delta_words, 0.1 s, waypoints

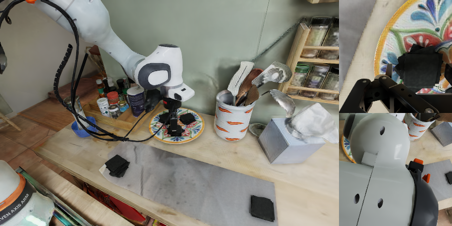R -17 482 553, -2 100 -5, -3 5 100, 77. Camera 524, -4 58 81, 100 7 0

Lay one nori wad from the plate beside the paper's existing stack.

R right 4 down 1 away 3 tipnear 1 cw 1 tipright 1 close 1
